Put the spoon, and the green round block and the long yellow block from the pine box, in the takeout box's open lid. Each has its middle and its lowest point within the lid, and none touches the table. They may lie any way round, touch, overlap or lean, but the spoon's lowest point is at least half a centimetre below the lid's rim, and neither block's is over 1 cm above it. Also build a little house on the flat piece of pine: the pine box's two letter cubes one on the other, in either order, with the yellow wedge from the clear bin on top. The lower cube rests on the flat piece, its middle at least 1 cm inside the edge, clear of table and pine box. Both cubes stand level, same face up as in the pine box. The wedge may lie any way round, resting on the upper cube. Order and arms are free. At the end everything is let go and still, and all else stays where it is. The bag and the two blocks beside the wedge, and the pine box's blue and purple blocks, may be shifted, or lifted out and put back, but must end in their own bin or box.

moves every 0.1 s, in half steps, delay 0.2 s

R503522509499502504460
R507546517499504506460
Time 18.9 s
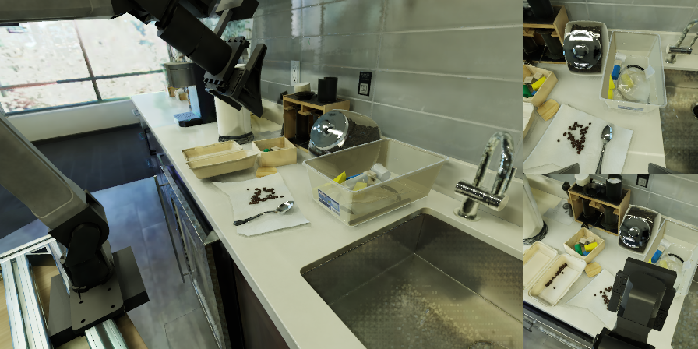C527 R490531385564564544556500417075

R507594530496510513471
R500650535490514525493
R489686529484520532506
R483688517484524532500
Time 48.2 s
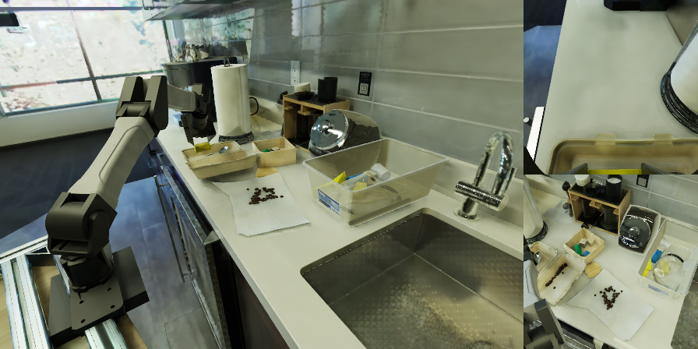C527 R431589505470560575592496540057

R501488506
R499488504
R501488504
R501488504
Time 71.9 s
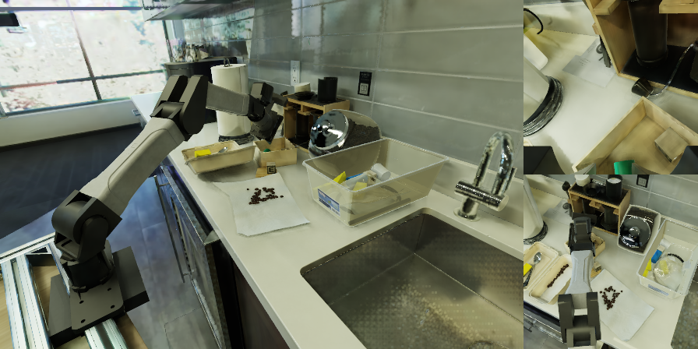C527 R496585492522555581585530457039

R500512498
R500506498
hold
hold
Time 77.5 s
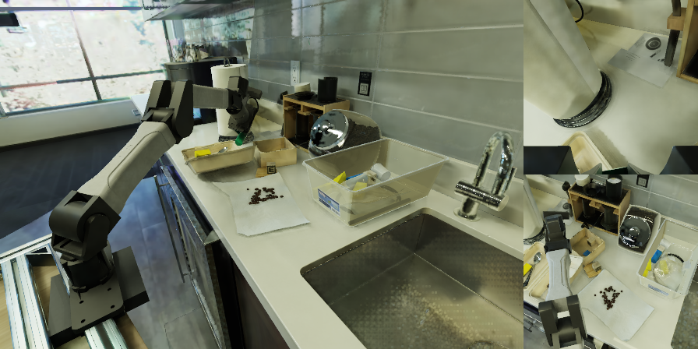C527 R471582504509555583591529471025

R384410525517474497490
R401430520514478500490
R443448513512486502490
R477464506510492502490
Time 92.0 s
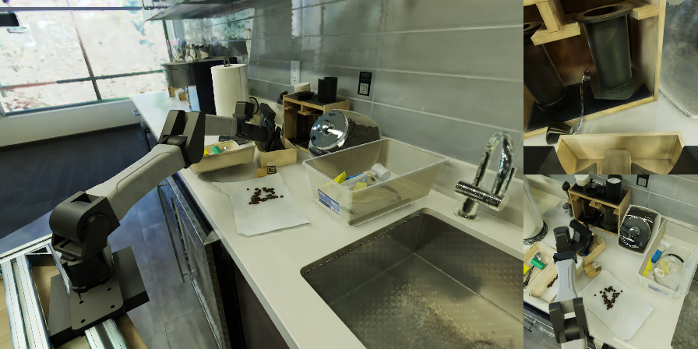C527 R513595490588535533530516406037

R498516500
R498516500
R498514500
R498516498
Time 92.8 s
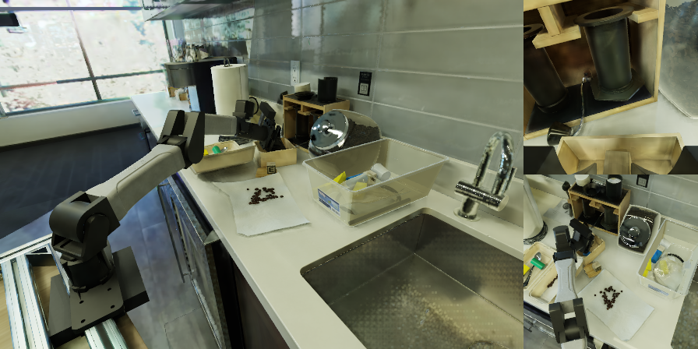C527 R513594490587535533529516406037

R498520498
R498516498
R498512498
hold
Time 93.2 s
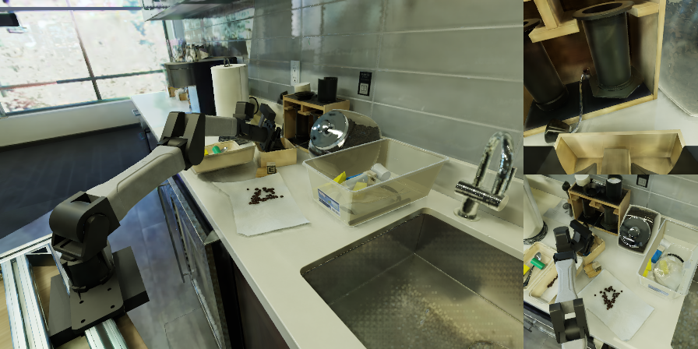C527 R512596490587536533529516406037

R500494500
R500494500
R500494500
R500492502
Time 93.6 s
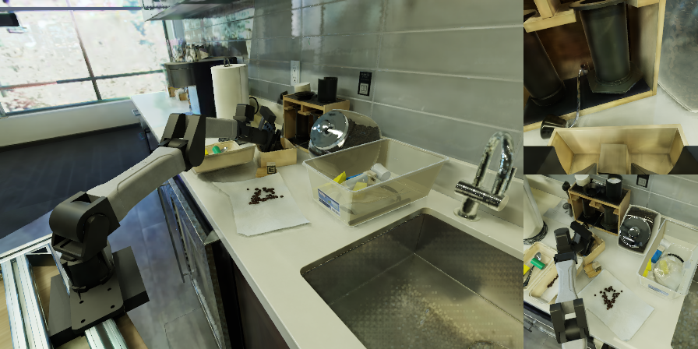C527 R512597489587537533529515405037

R502488502
R502488502
R499488504
R500488502
R500488502500500498463
R500488502500500498463
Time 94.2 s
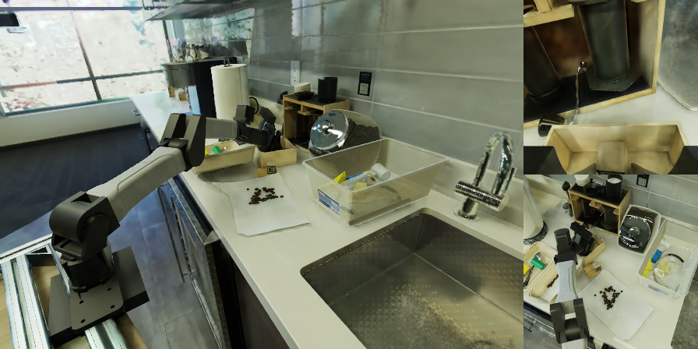C527 R512598489587537532529514405037

R500488502500500498474
R500488502500500500475
R500490502500500500475
R502488502
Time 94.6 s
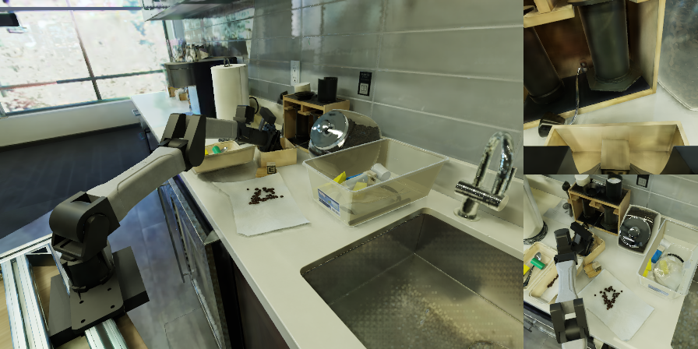C527 R512598489587537533529514405026

R501490504
R501492504
hold
R500504502
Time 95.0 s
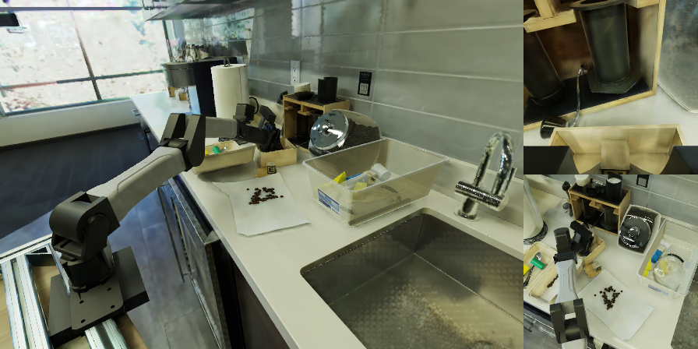C527 R512597489587537533529514405026

R499522496
R497530493
R497530493
R497530493
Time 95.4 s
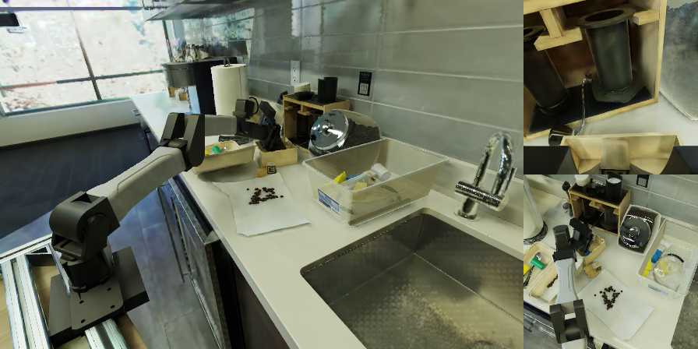C527 R513593490587535533529516406026

R497528493
R497522495
R498516498
R500506500
hold
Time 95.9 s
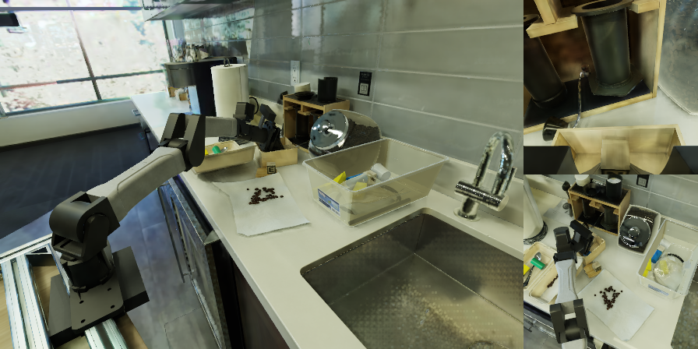C527 R512596489587537533529515405026

R502490502
R501486504
R502486502
R502486502
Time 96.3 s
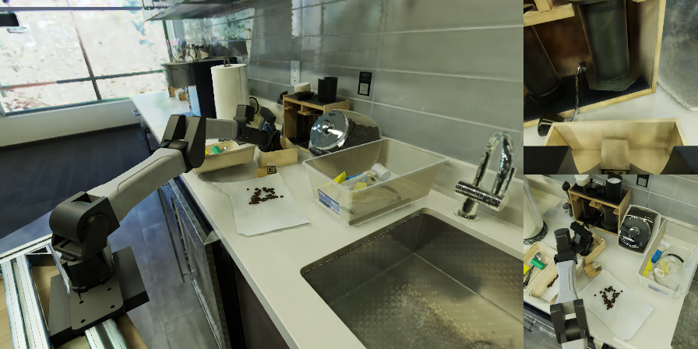C527 R512598489587537532529514405026

R502488502
R502488502
R502488502
R500490502
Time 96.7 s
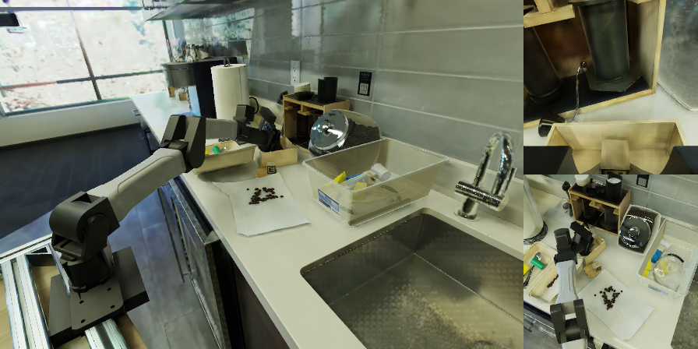C527 R512598489587537532529514405026

R500494502
R500494500
R500494500
R497470508505498497490
R494448513509498495490
R491400519513498494490
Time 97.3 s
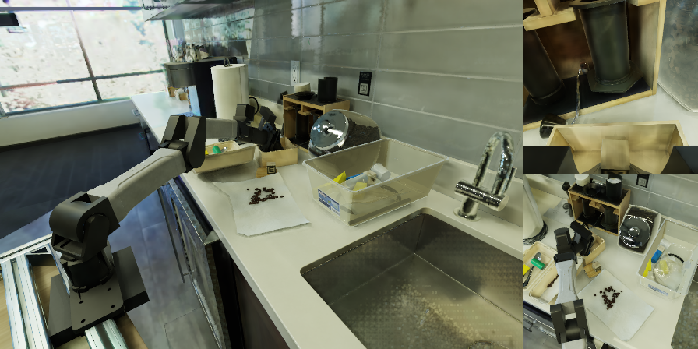C527 R512598489587537533529515405026

R494350525520498491490
R493318527524494490490
R491298531529492487490
R494318523520482489490
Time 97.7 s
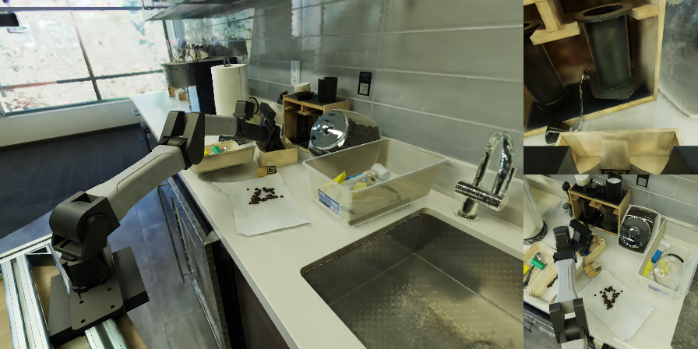C527 R513592490587535533529517406026

R500360514507472493490
R506430501486458498490
R511482496474446500490
R521508481467440501490
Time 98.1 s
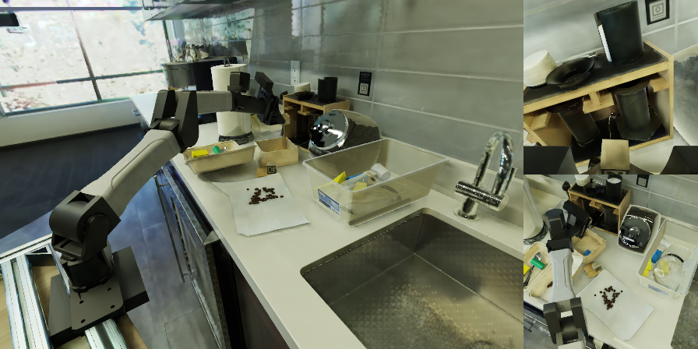C527 R512566494586526544538525411026

R523506473468434499490
R511486471474430496490
R496464473481426493490
R482450473487424492490
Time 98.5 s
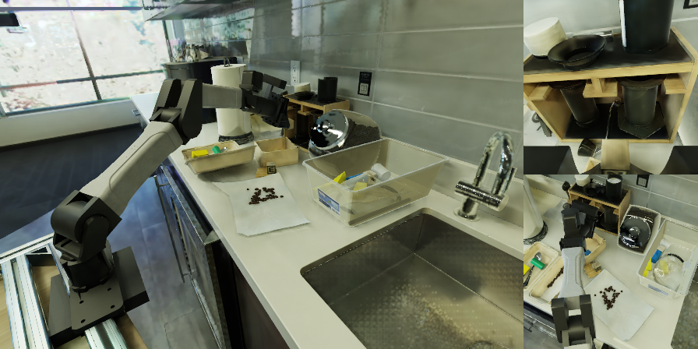C527 R516572490571539559560512421026

R474450471490422490490
R470452462494422489490
R467460456496422487490
R462460447502424486490
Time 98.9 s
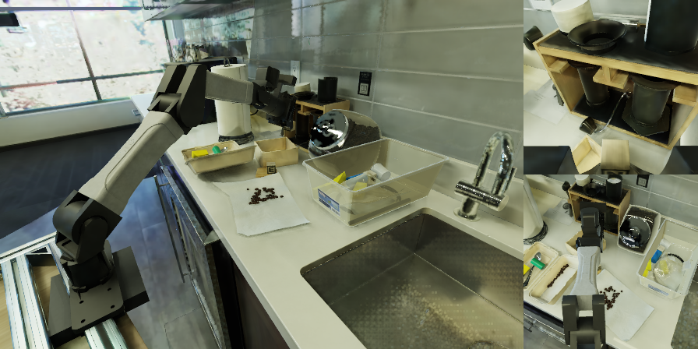C527 R516570484548545576583506444026

R459456444506424487490
R451450439513424486490
R448444436517426485490
R441440431521426483490
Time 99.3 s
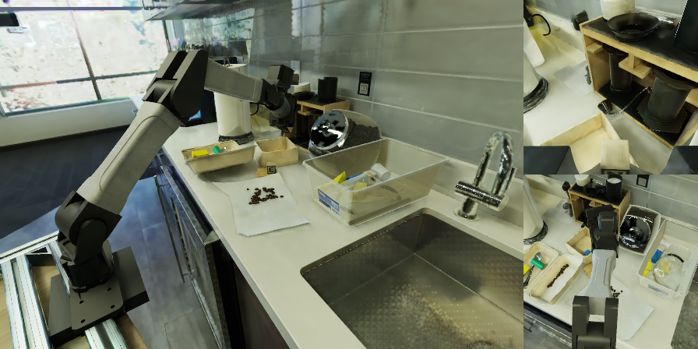C527 R513569475520545587597504475026

R439436429527428484490
R442460437526438488490
R446484446523448494490
R457538464510464504490
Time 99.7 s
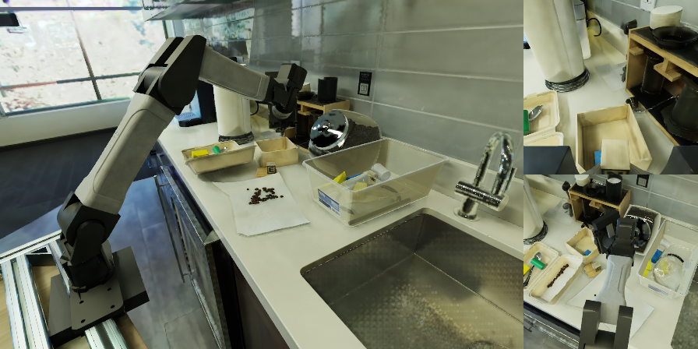C527 R507565464492538592600502508026

R466580476498476512490
R476592486494486513490
R480616484487492518490
R485604483487496516490
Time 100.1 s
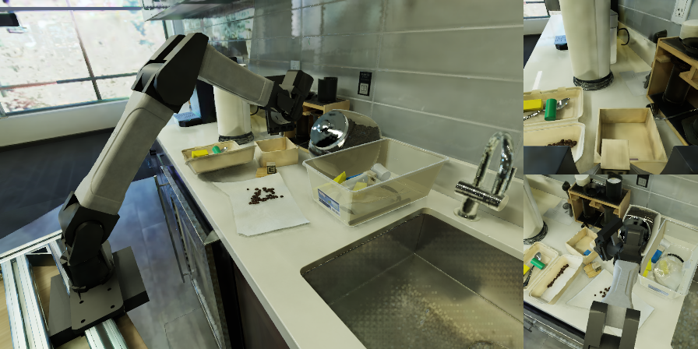C527 R502567459477532592597501524026

R487578484490496512490
R490548486494498509490
R492534488497498508490
R494532489497498506490
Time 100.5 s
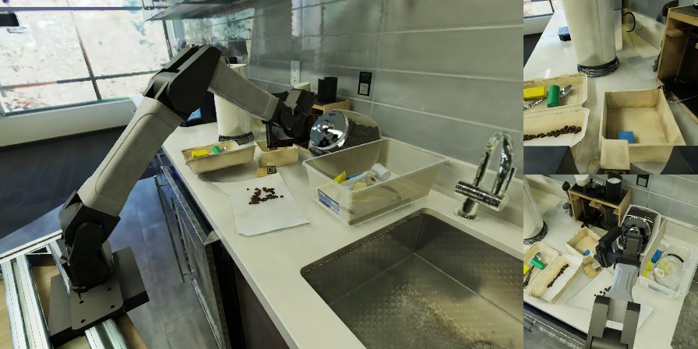C527 R501578458473535590596507526026

R494532489497498506490
R494532489497498506490
R494532489497498506490
R496530489497500506490
R497524491
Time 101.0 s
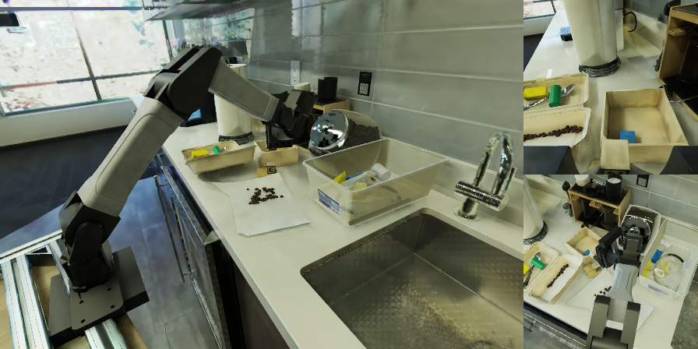C527 R500578458472535590596508527026

R501510494
hold
R502496500
R500496502
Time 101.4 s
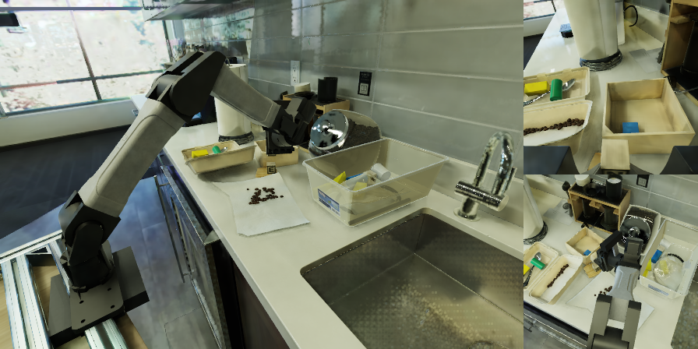C527 R500582457471535589596511526026

R500496502
hold
hold
R494510499498494500490
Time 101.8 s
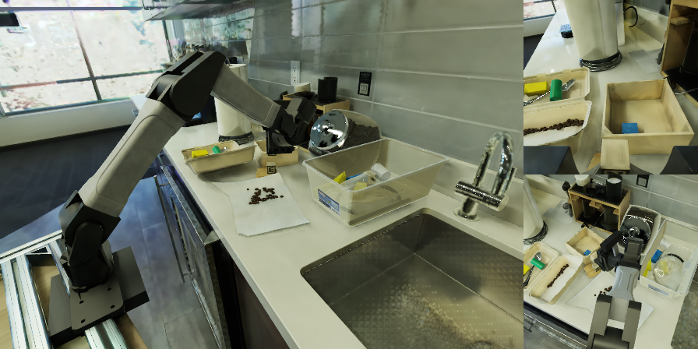C527 R500582457471535589596511527026

R490524496496490501490
R490532496496490501490
R499528504498494498490
R505512507
R507500507
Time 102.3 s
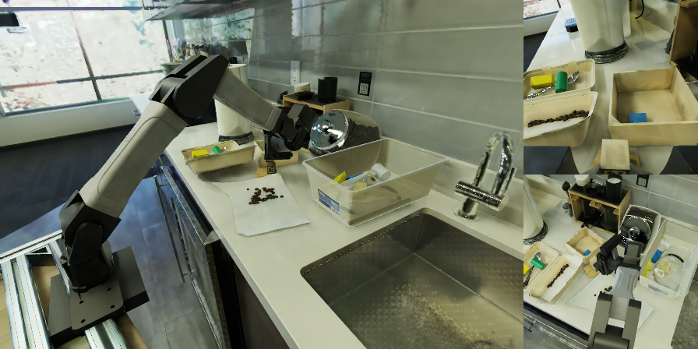C527 R498588455467537587595515529026

R507494509
R507494509
R507494509
R507494509
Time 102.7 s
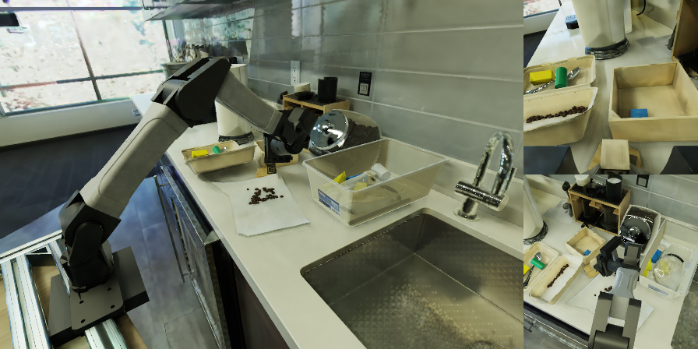C527 R497589455467538586594515530026

R507494507
R507494509
R507494509
R505494507
R503494505
R501494504
R500496502
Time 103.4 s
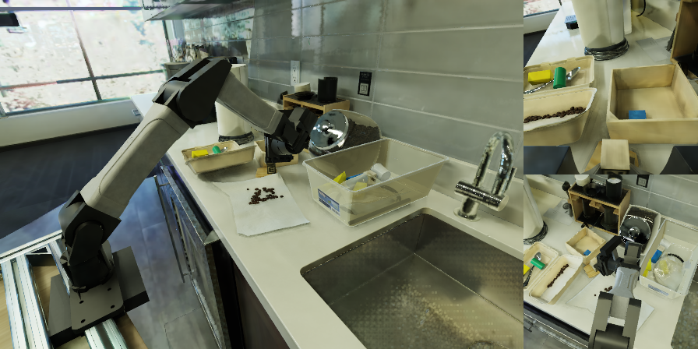C527 R498589455467537587594513530026

hold
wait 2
R498500500500500502516
R500500500500500502516
R500500500500500502515
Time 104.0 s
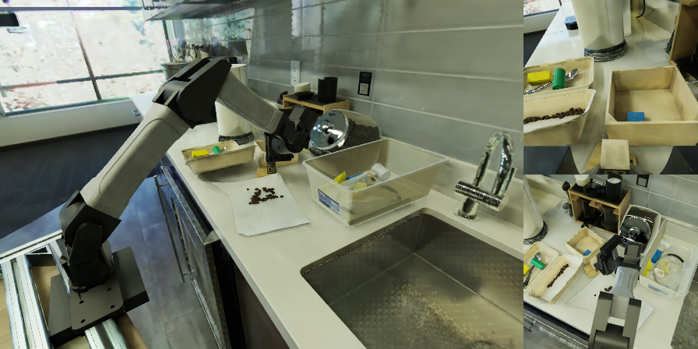C527 R499589456467537587595513530026

hold
hold
hold
hold
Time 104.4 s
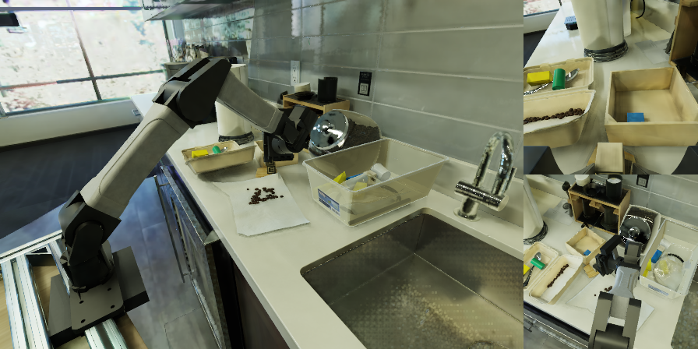C527 R499588456467537587595512530040

R502478502502500498500
R503454505505500493500
R511412506511502486500
R519368507516504480500
R545350496512516478473
R569348485506528477473
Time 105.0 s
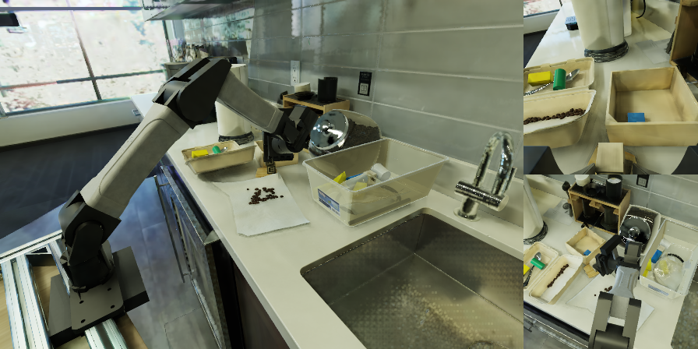C527 R499587456467537587594513530040

R602378462493546483486
R626412440484560489507
R635434423479568494500
R634440415477572494500
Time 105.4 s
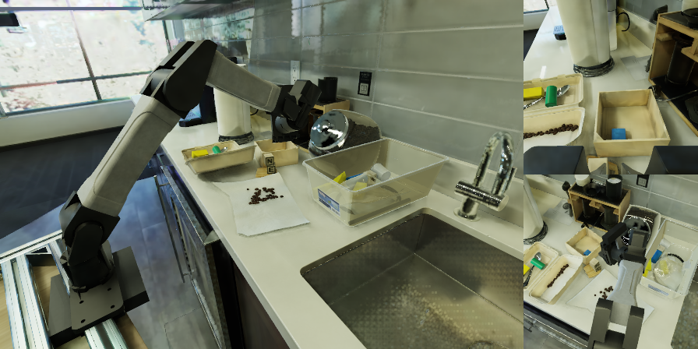C527 R507572454479539590598506520014

R629430408479574492500
R624418405481574491500
R617410394481576491500
R614404387483578491500
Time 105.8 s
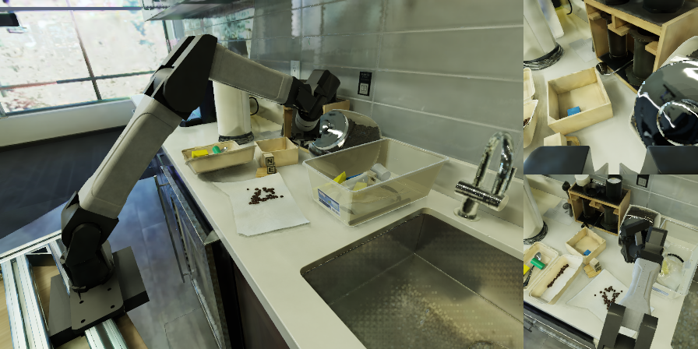C527 R525571442507552585599509486012

R602418391485572491500
R588434397487566492500
R559488429489546496500
R535532459490530500500
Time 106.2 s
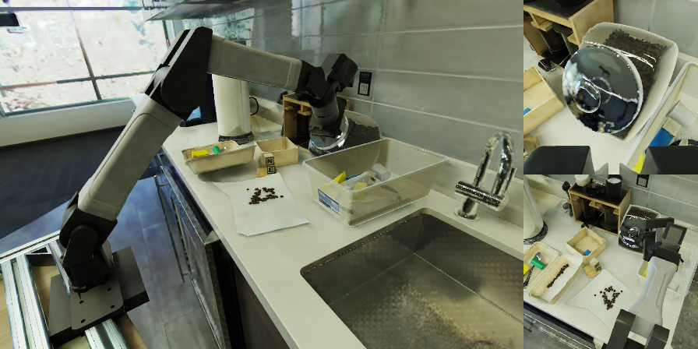C527 R541567427533562571588507453012

R516558487494516501500
R506588499496510501500
R492608499493508507500
R482614497492506511500
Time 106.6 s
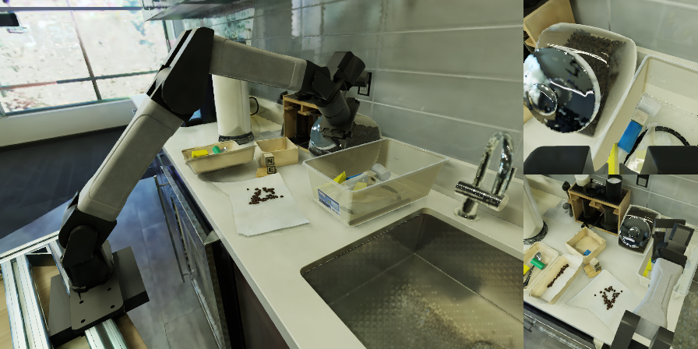C527 R548568422545561565581503442012

R481590503492506509500
R480564509495504505500
R482542509495504503500
R485534506495504503500
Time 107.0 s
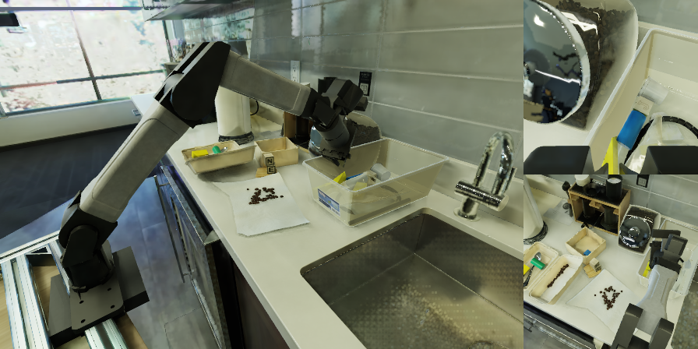C527 R547582422544564563580504440012

R488530500495504503500
R489530496495504503500
R489528494495504503500
R489528494495504503500
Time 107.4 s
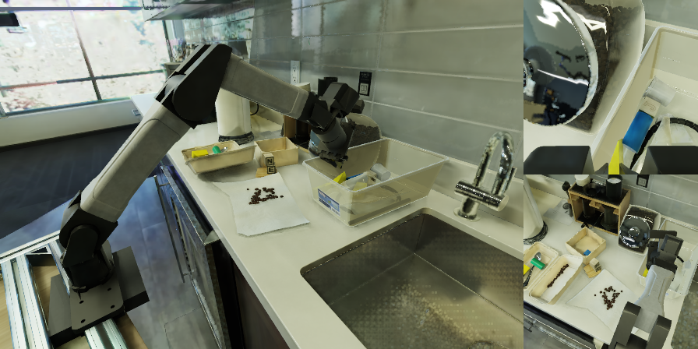C527 R547583424544563564580504441012

R489528494495504503500
R489528494495504503500
R491522494495504503500
R494510499
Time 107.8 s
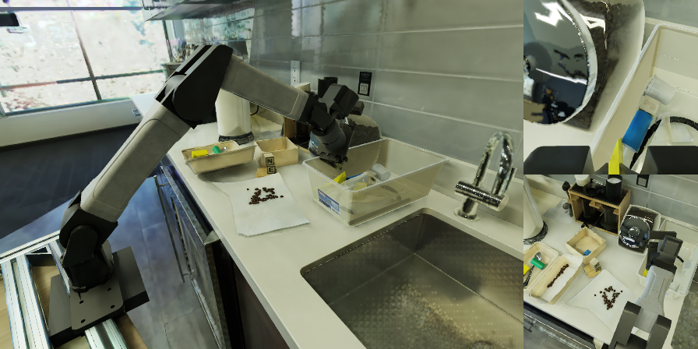C527 R546585424544564563580503440012

hold
hold
hold
R502496498
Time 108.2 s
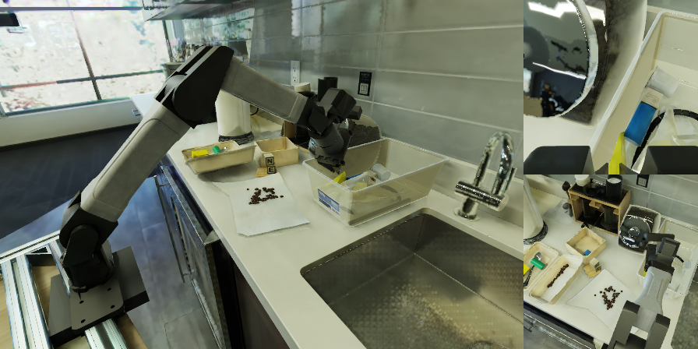C527 R545587423544566561579503439012

hold
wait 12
R500500500502500500488
R500504500502500498488
R498512502
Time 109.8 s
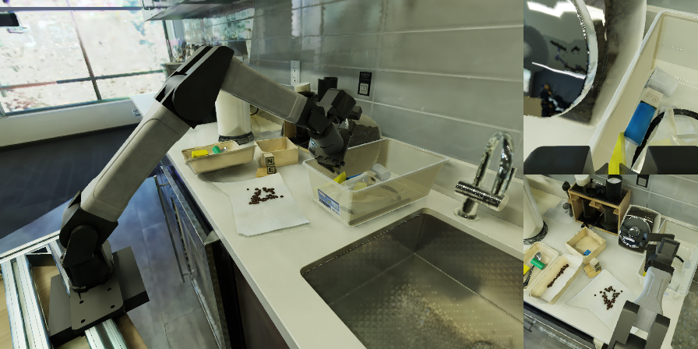C527 R545587423544566561579503439006

R494520499
R492520497
R494520499
R492522499
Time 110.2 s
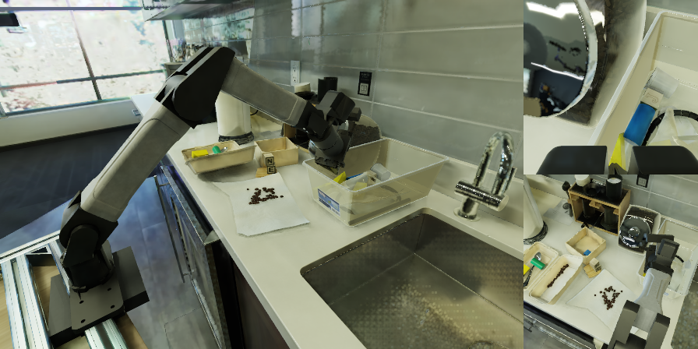C527 R545588424545564562579503439000

R494522499499500504500
R492526497497500506500
R492530497497500506500
R492530497497500508500
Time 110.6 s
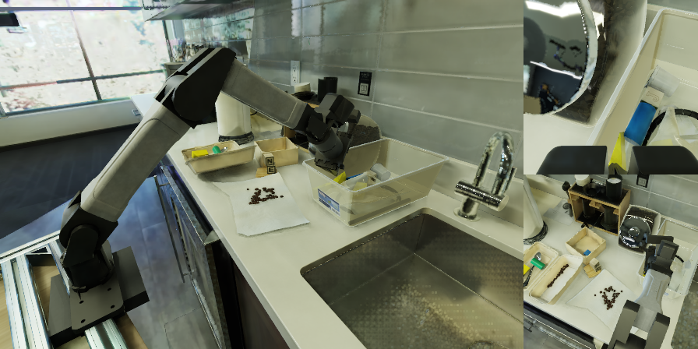C527 R545589424546564562579502439000

R491536494497500508500
R490538496497500508500
R490534496497500508500
R490536496497500508500
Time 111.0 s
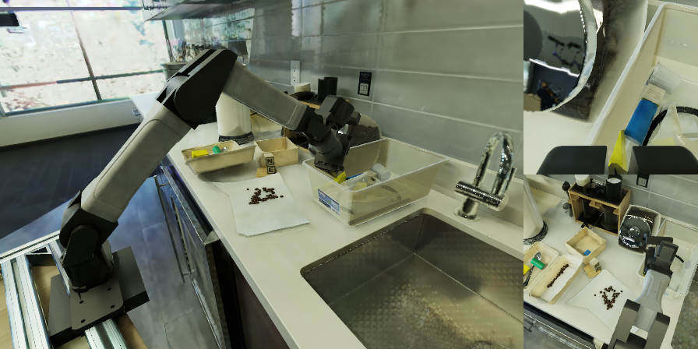C527 R545591423545565561579503439000

R490536496497500508500
R490534496497500508500
R491538494497500508500
R489542494496500510500
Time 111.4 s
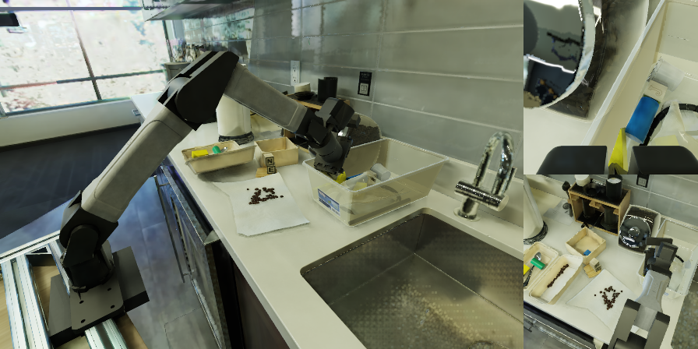C527 R545592423545565561579503439000

R489544494496500510500
R489546496496500510500
R500500500500500500500
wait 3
R498510498
R496518497497500504500
R499518492
R502518486
R505518483
R505518481
R508518477
R508516475
R508516477
R506516477
R508512479
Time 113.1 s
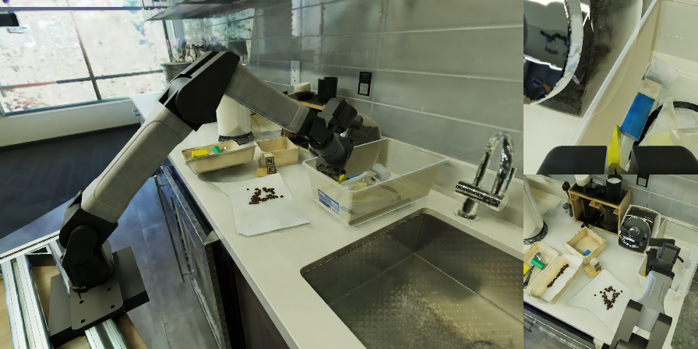C527 R546592421545565561579503439000

R508508479500500502500
R512468488503500494500
R515430492506500487500
R514402502507498481525
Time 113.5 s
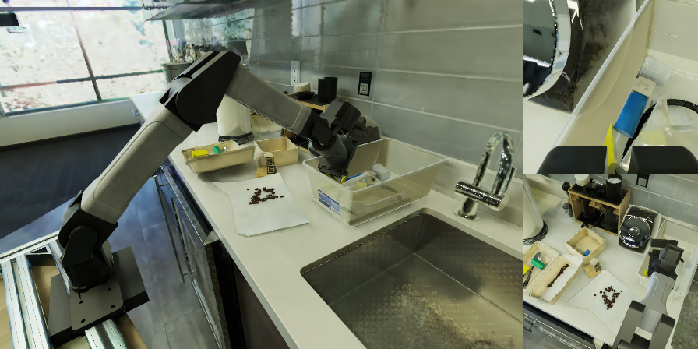C527 R547592419545565561579504438000

R515376509510498477525
R513392516510502475519
R508426524510506477500
R501470520507512483500
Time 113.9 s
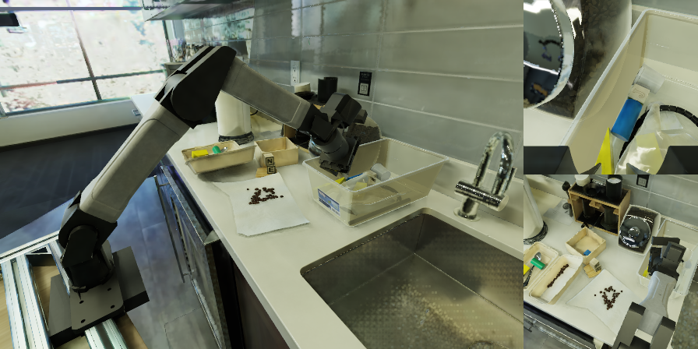C527 R548586419548562562579501438026

R488502520504514490500
R485512518501512496500
R490510510500508500500
R496510501498506502500
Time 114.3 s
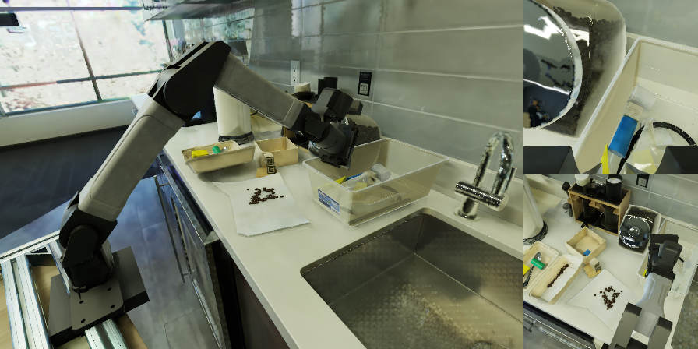C527 R549583422555555563576497435025

R499518496498506502500
R498522498498504502500
R496524497
R494524499497504504500
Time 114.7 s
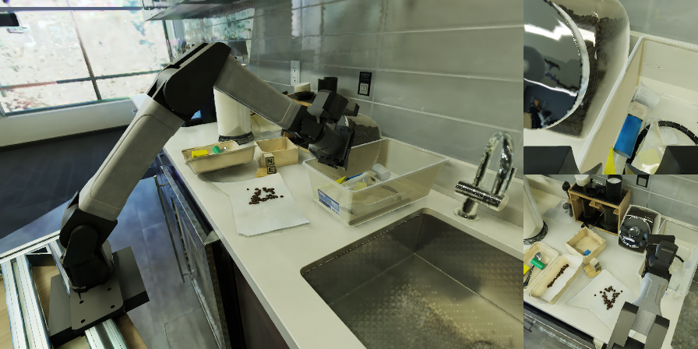C527 R549584423557555562575496434025

R494524497497504506500
R494524499497502506500
R494522499
R494522499
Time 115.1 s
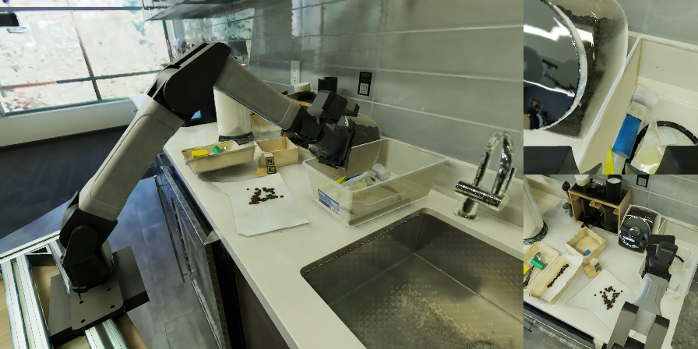C527 R549584423557554561575496434025

R494518499
R496512501
R496506501
hold
